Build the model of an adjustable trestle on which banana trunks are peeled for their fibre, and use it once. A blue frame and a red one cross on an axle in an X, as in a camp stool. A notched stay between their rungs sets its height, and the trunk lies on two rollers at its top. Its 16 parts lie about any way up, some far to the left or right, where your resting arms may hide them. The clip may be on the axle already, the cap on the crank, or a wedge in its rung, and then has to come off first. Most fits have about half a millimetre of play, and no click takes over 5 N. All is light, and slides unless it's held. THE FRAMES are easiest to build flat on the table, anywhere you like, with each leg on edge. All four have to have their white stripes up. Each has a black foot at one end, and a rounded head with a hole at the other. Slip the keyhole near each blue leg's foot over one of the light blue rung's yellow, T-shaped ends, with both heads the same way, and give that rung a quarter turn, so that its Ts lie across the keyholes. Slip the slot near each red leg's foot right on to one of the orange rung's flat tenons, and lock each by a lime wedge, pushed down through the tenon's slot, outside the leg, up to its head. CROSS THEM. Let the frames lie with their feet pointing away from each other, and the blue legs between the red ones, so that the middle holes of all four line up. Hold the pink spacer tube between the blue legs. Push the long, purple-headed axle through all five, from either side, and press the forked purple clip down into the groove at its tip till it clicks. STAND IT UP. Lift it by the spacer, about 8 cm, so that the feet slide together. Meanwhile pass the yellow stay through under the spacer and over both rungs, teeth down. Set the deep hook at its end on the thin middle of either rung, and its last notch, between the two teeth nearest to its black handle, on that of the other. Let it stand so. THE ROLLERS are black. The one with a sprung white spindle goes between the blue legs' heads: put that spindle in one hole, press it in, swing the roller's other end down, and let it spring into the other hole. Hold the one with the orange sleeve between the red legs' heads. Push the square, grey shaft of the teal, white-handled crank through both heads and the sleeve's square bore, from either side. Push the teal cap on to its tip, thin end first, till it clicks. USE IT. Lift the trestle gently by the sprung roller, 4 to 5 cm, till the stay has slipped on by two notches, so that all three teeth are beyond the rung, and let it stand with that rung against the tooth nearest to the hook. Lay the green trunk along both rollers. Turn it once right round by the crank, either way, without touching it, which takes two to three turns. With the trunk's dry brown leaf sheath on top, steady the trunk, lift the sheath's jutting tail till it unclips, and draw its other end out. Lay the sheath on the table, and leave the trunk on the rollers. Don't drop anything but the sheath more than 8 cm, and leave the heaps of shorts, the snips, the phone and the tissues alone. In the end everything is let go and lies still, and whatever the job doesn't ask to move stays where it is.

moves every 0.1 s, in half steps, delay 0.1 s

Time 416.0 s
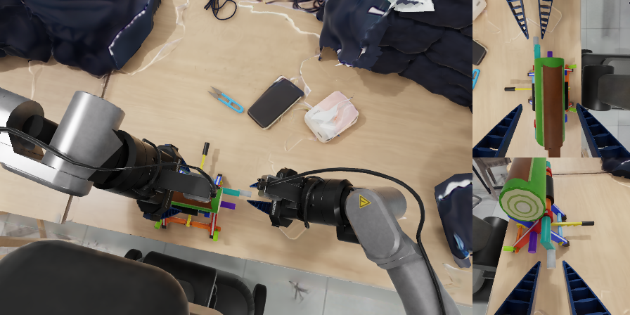C577 R507695273427567514520500598030e574632201 L472670272534594493480500402075e388602293

R492508500
R494508499
R492506500
R492506502
R492506500
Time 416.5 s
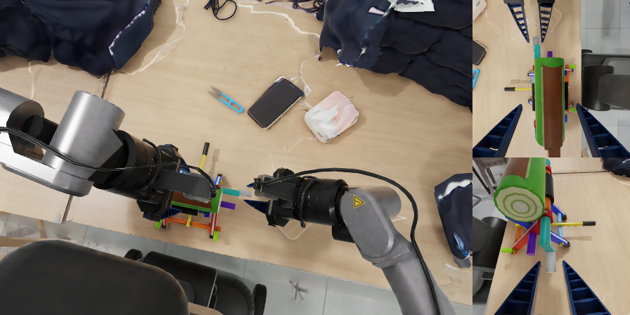C577 R505696274427567514520500598030e573634201 L472670272534594493480500402075e388602293

R496506499
R498504499500502500470
R500502500500502500470
R499502496500500498484
R501500498500498498488
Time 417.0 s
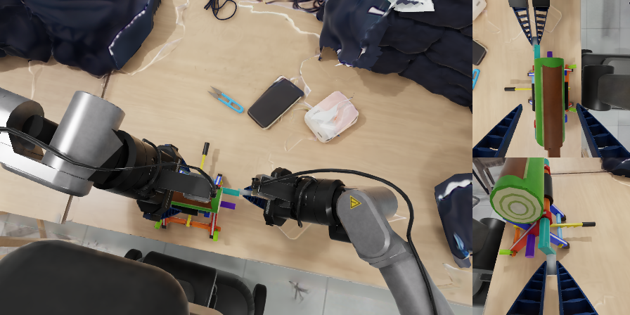C577 R504697274427567515521500598012e573634202 L472670272534594493480500402075e388602293

R501500498500498500488
R501502498500500500488
R500502498
hold
hold
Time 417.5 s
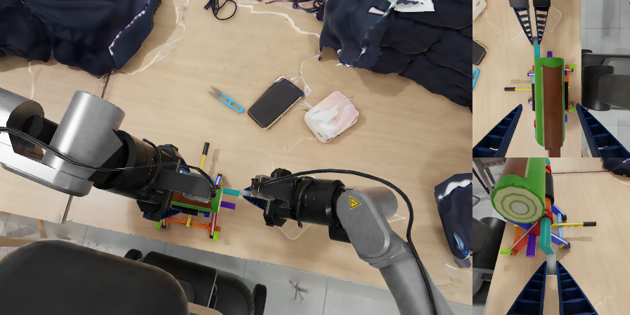C577 R504697274427567515520500598012e573634202 L472670272534594493480500402075e388602293

hold
R502494510
R505488521
R503480524
R501476520
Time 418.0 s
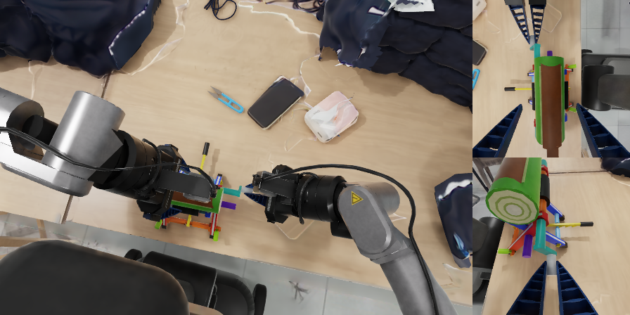C577 R505695276428567515520500598012e573634203 L472670272534594493480500402075e388602293

R501472514
R502468510
R500468500
R497470495
R495474487
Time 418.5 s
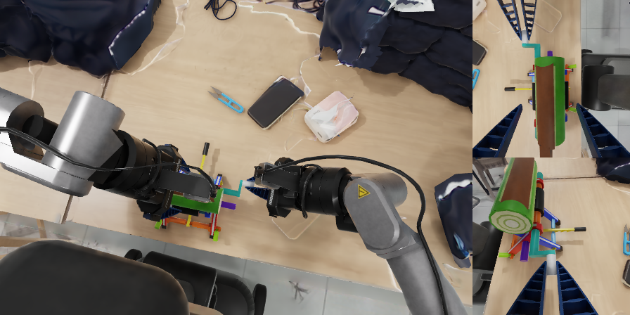C577 R505688278427567515520500598012e574631204 L472670272534594493480500402075e388602293

R496476482
R495482477
R494488473
R493496471
R493502471
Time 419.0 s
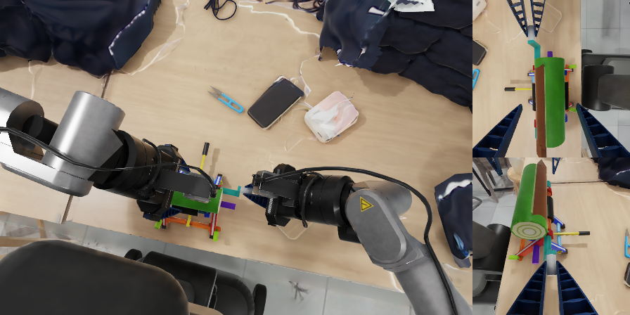C577 R504684272427567515520500598012e576627200 L472670272534594493480500402075e388602293

R495510470
R496514472
R497520478
R498524484
R498528490
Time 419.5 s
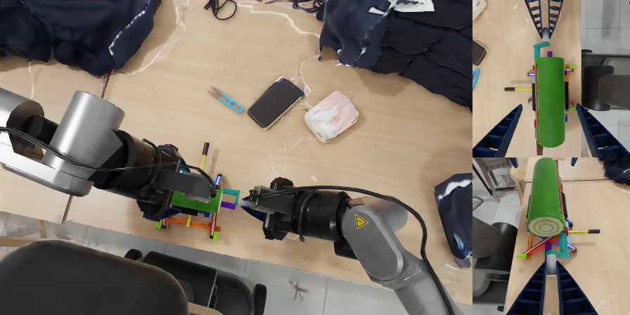C577 R503687267427567515520500598012e576626196 L472670272533594493480500402075e388602293

R497528497
R499528504
R500528508
R502524516
R503520520
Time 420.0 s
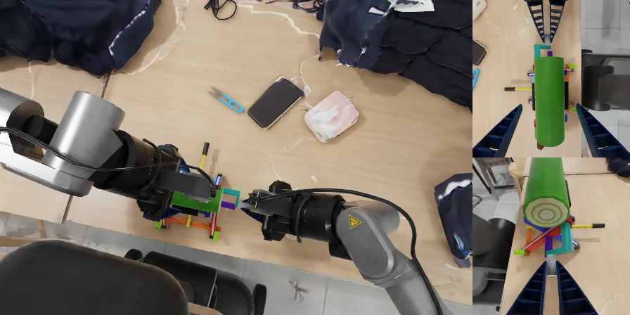C577 R503695267427567515520500598012e575630197 L472670272533594493480500402075e388602293

R503514524
R504508528
R505502530
R503496530
R502488528
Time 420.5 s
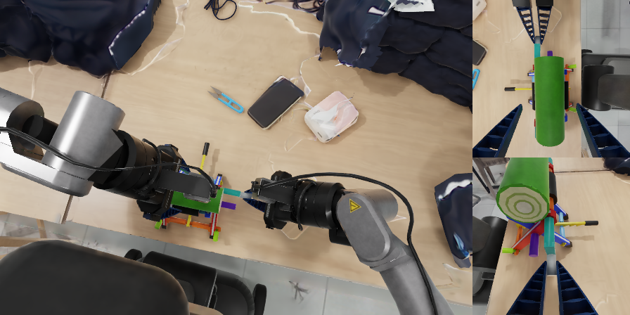C577 R505697274428567515520500598012e573634201 L472670272533594493480500402075e388602293

R504482526
R503476520
R500472518
R500470510
R499468504
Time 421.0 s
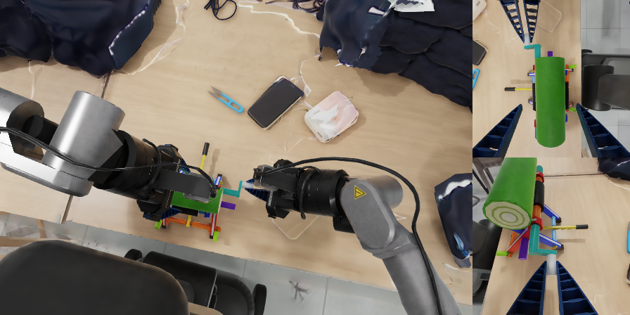C577 R505692278427567515520500598012e573633204 L472670272533594493480500402075e388602293

R499470496
R498470490
R496476482
R495480479
R494488475
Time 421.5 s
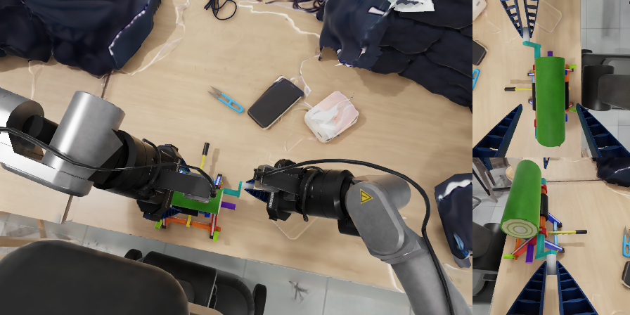C577 R505685275427567515520500598012e575629202 L472670272533594493480500402075e388602293

R494492473
R493500471
R493506471
R494514473
R497518476
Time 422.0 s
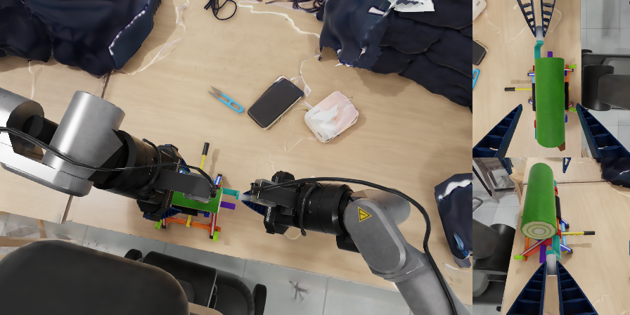C577 R503685269427567515520500598012e576626198 L472670272533594493480500402075e388602293

R498524482
R499526486
R499528494
R500530500
R500528508
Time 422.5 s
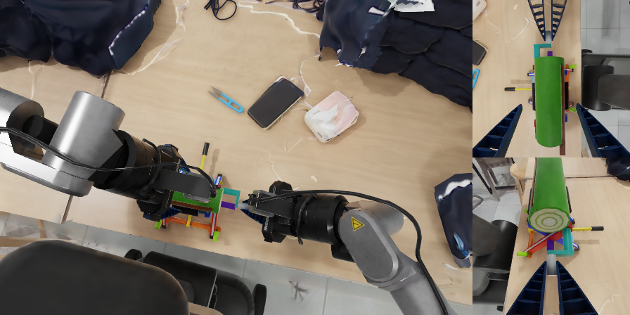C577 R503692266427567515520500598012e575628196 L472670272533594493480500402075e388602293

R501526514
R503520520
R503516524
R502508516
R500502516
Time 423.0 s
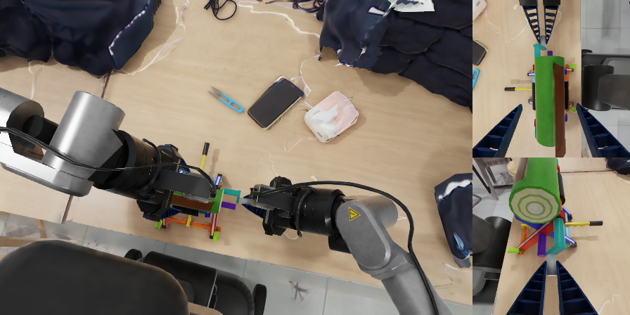C577 R504697270428567515520500598012e574633198 L472670272533594493480500402075e388602293

R503502520
R503500520
R502496518
R500494516
R500492516
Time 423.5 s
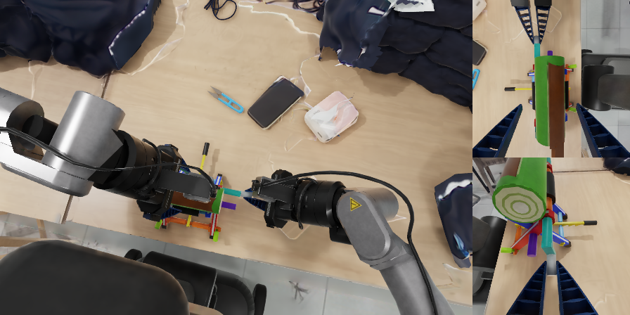C577 R505697274428567515520500598012e573634201 L472670272533594493480500402075e388602293

R499494515
R500486516
R500480518
R502474518
R501470514
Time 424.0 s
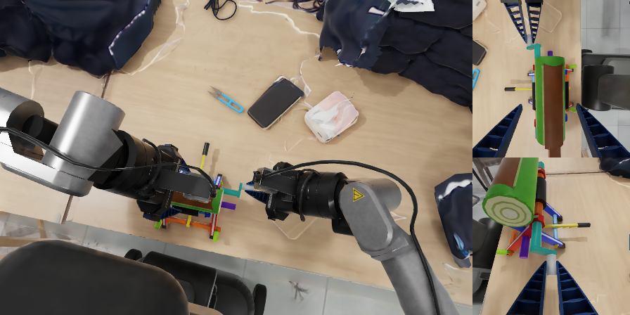C577 R505694277428567515520500598012e573634204 L472670272533594493480500402075e388602293

R499480506
R499492502
R499496502
R499496502
hold
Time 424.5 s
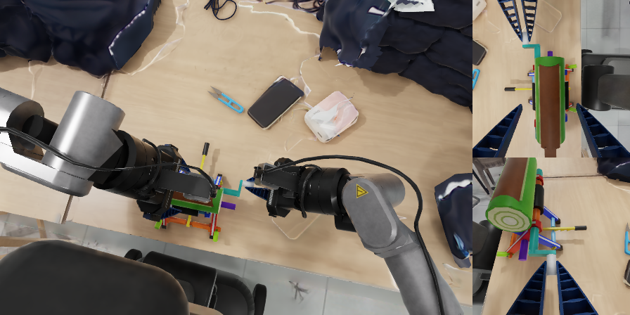C577 R505691278428567515520500598012e573633205 L472670272533594493480500402075e388602293

hold
hold
hold
hold
hold
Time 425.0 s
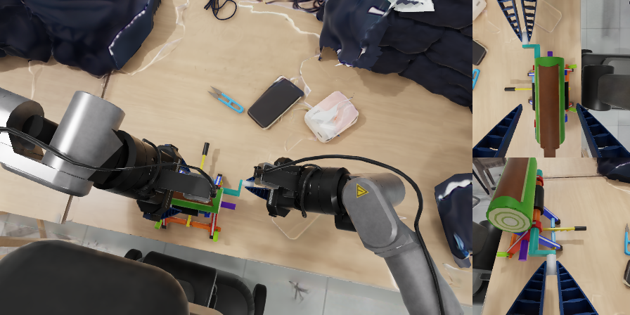C577 R505691278427567515520500598012e573633205 L472670272533594493480500402075e388602293

hold
R500500500500500500514
R500500500500500500514
R500500500500500500511
hold
hold
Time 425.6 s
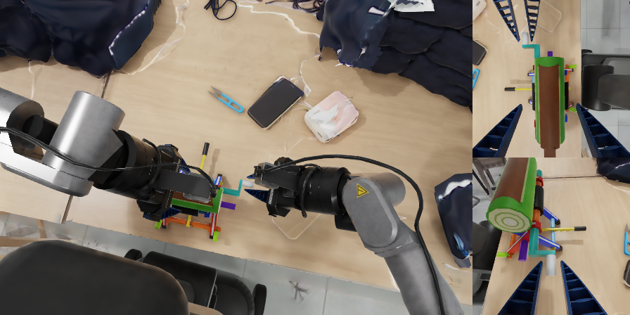C577 R505691278427567515520500598025e574632205 L472670272533594493480500402075e388602293

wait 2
R518484496
R535466492
R536454494500500498540
R523448495500500498540
R510442500500500500538
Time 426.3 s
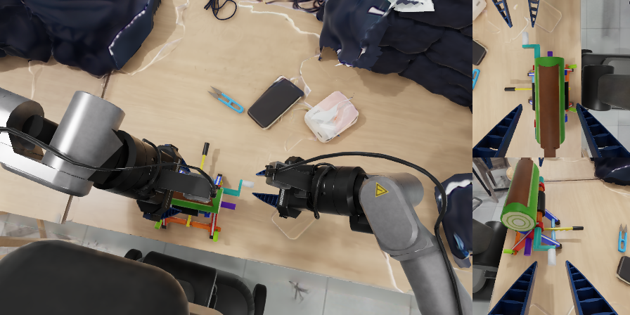C577 R510683277427567514520501598049e575628204 L472670272533594493480500402075e388602293

R506440501500500500519
R502466501501500498507
R502490501
hold
hold
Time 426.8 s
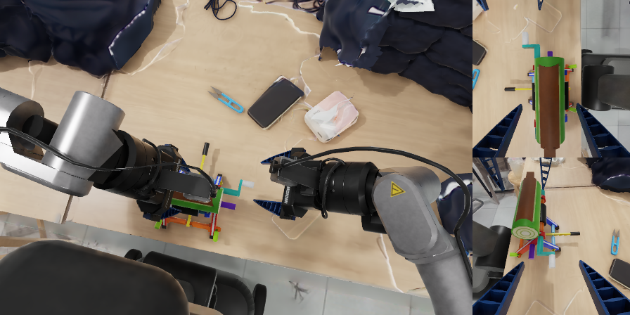C577 R511674277427567515520501598077e577623203 L472670272533594493480500402075e387602293

hold
L500500498e496504499
L499498496497502495500e485512497
L496498493491502490500e470526493
L492498494487500489500e456536486
L489496496484500485500e448544479
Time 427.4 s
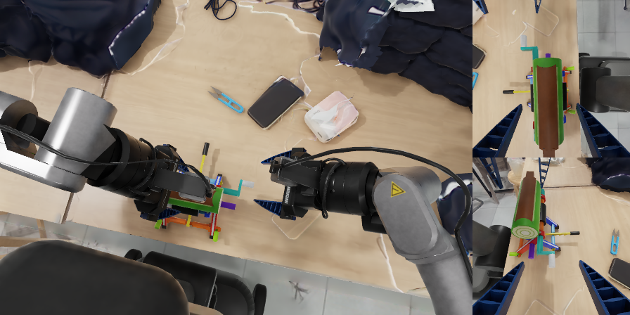C577 R511674277427567515520500598077e577622203 L471670271539591488478496402075e381607291

L484494502484500483500e438548471
L477496505485496481500e431550461
L470498511489494480500e425546452
L460502513492496481500e425538443
L455504517494494485500e429530441
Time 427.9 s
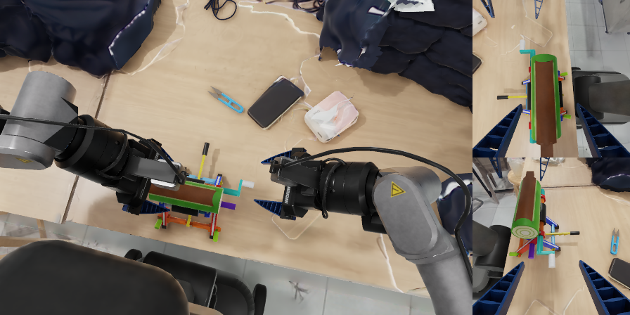C577 R511674277427567515520500598077e577622203 L465669273554582479477490403075e365617281

L449508518497492488500e434520437
L444510517500494490500e438512436
L444510515500496492500e446504437
L447512512501496496500e454496443
L453512509503496497500e464490451
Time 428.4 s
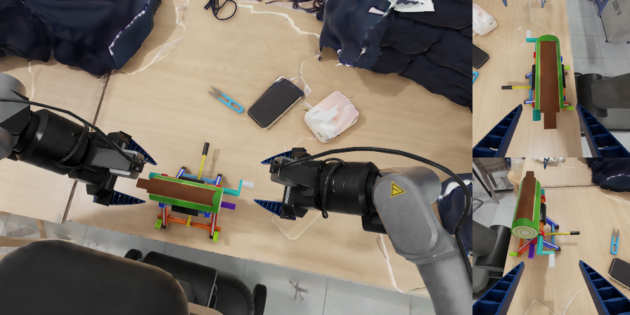C577 R511674277427567515520500598077e577622203 L452670277562576481479493402075e351620267

L458510506e470490460
L467508501502498501500e481492472
L482504502e490494484
L494502499e497496495
hold
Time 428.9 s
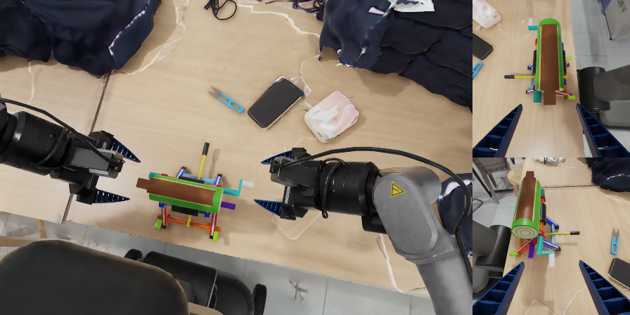C577 R511674277427567515520500598077e577622203 L445672278562577484480495402075e346618260

hold
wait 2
R494496499e499502504
R475486498496498501500e497506513
R452472495494494499500e494512528
R434464491493492497500e493514539
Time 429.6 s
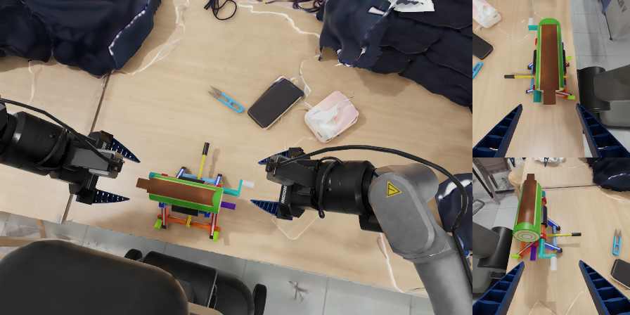C577 R508673277428568513520503598077e577623205 L445672278562577484480495402075e346618260

R427458488495492495500e490514543
R431458485496494493500e488512546
R439462485498494492500e488508544
R454470488501496494500e490504535
R472480494e493502522
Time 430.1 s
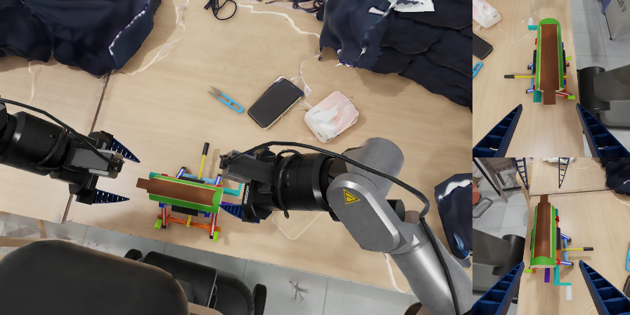C577 R492664273432573507518508598077e574626215 L445672278562577484480495402075e346618260

R489492496e496502511
hold
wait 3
R491508498500498498500e496506507
R473526498499500494500e486522520
R447542494500502492500e474540531
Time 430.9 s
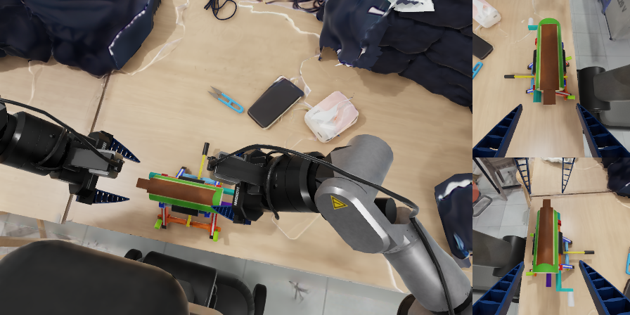C577 R489664273433574507517507598077e573627218 L445672278562577484480495402075e346618260

R426544491504500493500e465552535
R418534490507500496500e459552536
R424520491508500498500e462542531
R447508494e474526522
R476500495e490510509
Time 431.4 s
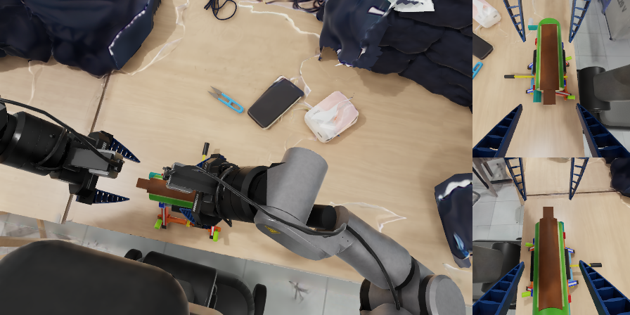C577 R471672272437577512520501598077e565638226 L445672278562577484480495402075e346618260

R496500499
hold
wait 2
R500510500
R500518500
R500522498e512490489
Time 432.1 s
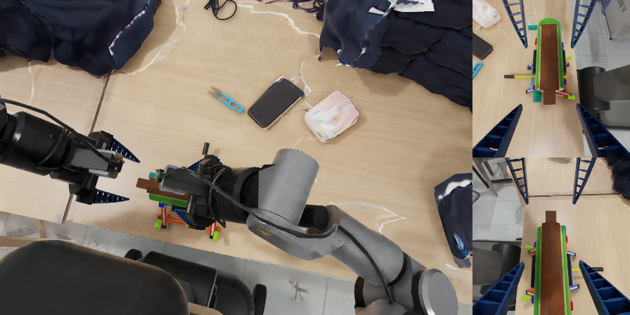C577 R471674272437577512519500598077e564639227 L445672278562577484480495402075e346618260

R500520498e514486491
R504518499
R502516501
R502516501
R502512500
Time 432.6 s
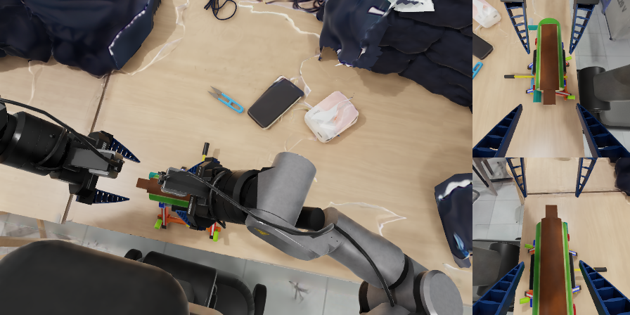C577 R471677272437577512519500598077e565638225 L445672278562577484480495402075e346618260

R500510500e507492494
R500510500e507492496
R502512501
R502510501
R502510500
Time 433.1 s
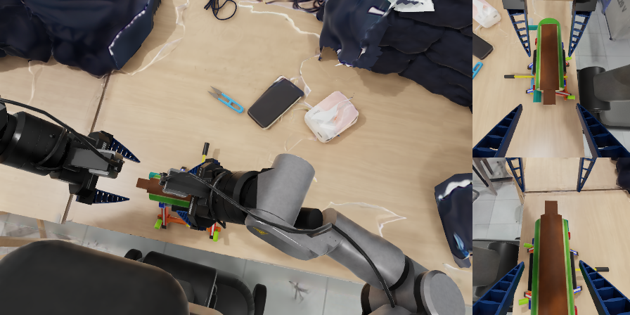C577 R471680272437577512519501598077e565638225 L445672278562577484480495402075e346618260

R500512500
R500512500
R500512500
R500512500
R500512500
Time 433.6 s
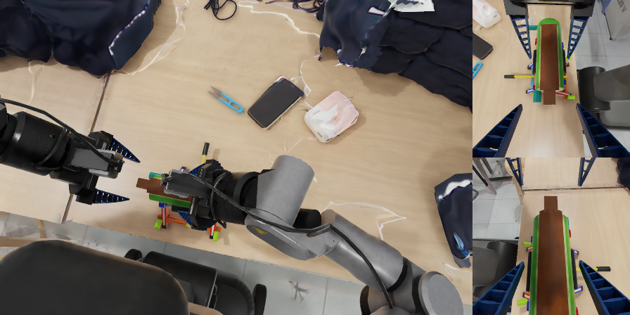C577 R471682272437577512519501598077e565639224 L445672278562577484480495402075e346618260

R500510500
R500506500500502502460
R500502500500502502460
R500502498500500500460
R500500500500500500460
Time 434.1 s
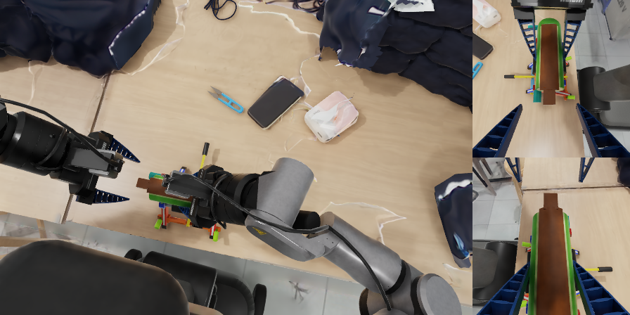C577 R471684272437577512520501598056e565640223 L445672278562577484480495402075e346618260

R500500500500500500460
R500500500500500500460
hold
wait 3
L502504500500500500462
L506508499500500500462
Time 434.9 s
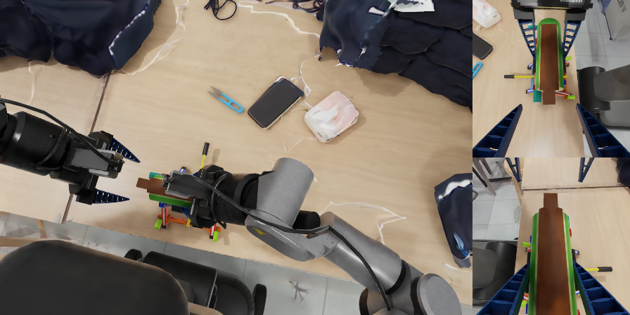C577 R471684272437577513520500598056e565640223 L445672278562577484480495402062e346618260

L508506498500500498476
L512504497500502498495
L512506497
L512506499
L510506500
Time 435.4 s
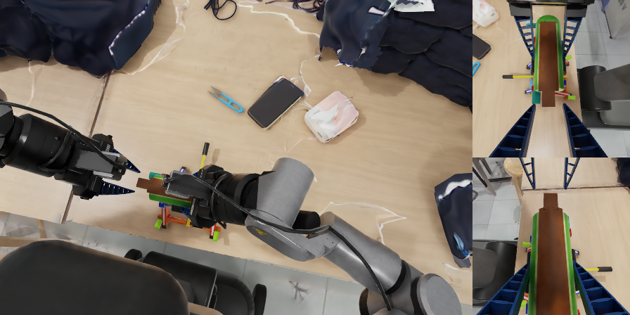C577 R471684272437577513520500598056e565640223 L446674277561577484479495402038e347620260

L510506500
L510506500
L510506500
L510506500
L512506499
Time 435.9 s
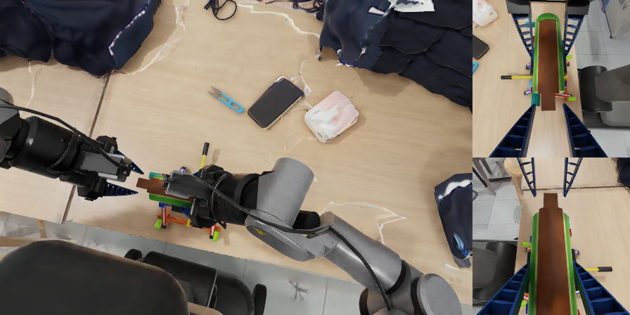C577 R471684272437577513520500598056e565640223 L447676277561577483479495402038e348622261

L512506499
L512504499
L512504499
L510504500
L508502500500498498462
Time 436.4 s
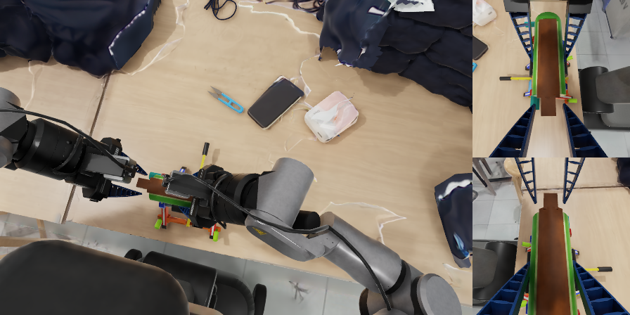C577 R471684272437577513520500598056e565640223 L449678277561577483479495402038e348623262

L506500501500498498462
L504498499500500498477
L504498499500500498481
L504498499500500498481
L504498499500500498481
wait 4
L502494500500500502490
L502490500501500506490
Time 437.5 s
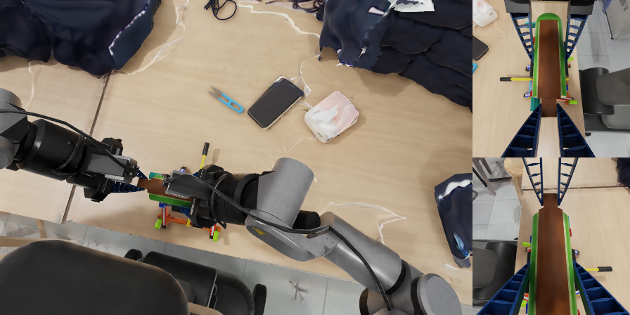C577 R471684272437577513520500598056e565640223 L449678277561577484480495402020e349624262

L502488501504502507490
L502488501504502507490
L502488501504502507490
L502486500502502508490
L502484500502502510490
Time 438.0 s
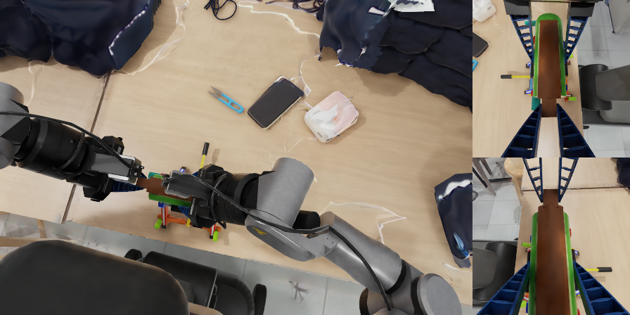C577 R470683272437576513520500598056e565640223 L449675277556582485480495402020e351622267

L504484499505502511490
R504504499 L500486502504502509490
R504504499 L497486503501502506490e506470515
R504506499 L490490502e495464503
R504506499 L482494504
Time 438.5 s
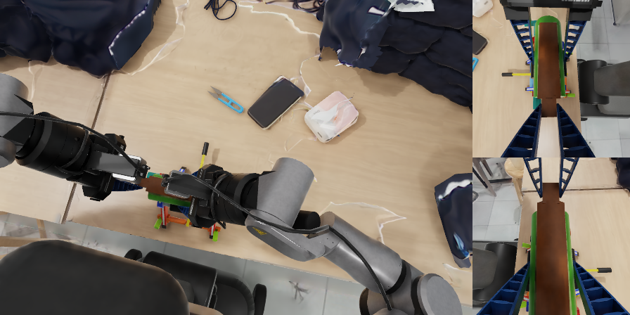C577 R470683272436576513520500598056e565640223 L450671277551585485479495402020e354619271

R504506499 L482500504
R504504499 L487494505
R502504500 L491484504
L482472510
L474466512e485448487
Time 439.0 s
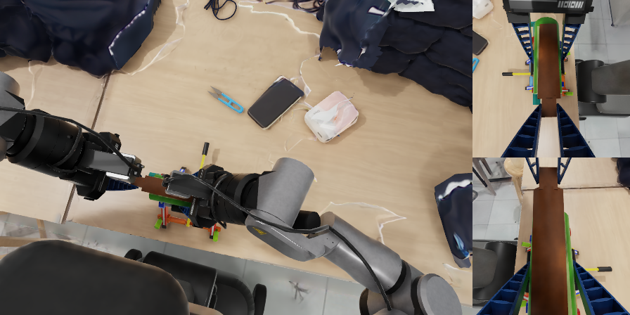C577 R471684272437576513520500598056e565640223 L448668277551585484479495402019e353615270

L480480513503498503490e488458491
L488496509503498503490
L493502504
L493504504
L493504504
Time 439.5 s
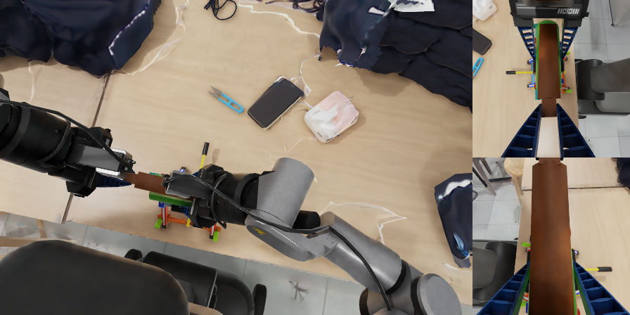C577 R471684272437576513520500598056e565640223 L446665278551585485479495402020e351609269

L493504504
L495502503
L496502501
hold
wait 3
R500500498500500500522
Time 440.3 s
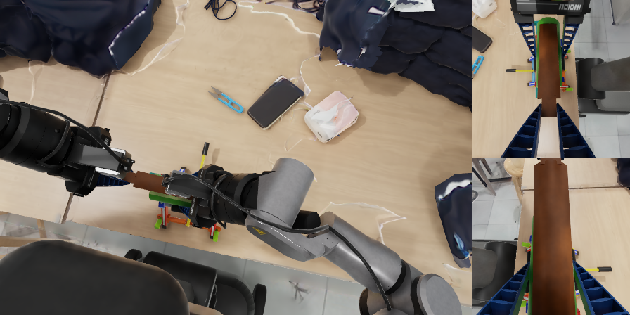C577 R471684272437576513520500598056e565640223 L445665278550585486479495402020e351609269

R500500498500500500522
R500500500500500500518
hold
hold
hold
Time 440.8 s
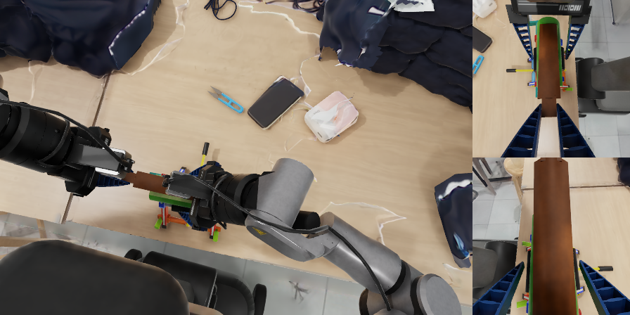C577 R471684272437577512520501598077e565639222 L445665278550585486479495402020e351609269

hold
R524470497 L500464500
R547444491 L500430500
R546454495 L502448510
R530474497 L502482508
R523482495 L500496502e500482498
R524484497 L500496502e500478498
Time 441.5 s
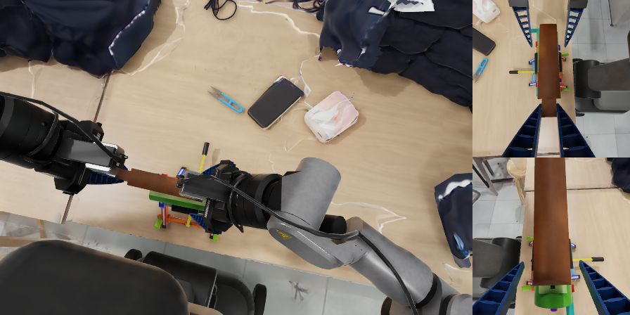C577 R479675270437576512520501598077e571632219 L445657278550585485480495402020e351605270

R522486497 L500498502
R519486495
R516488496
R516490496
R513492495
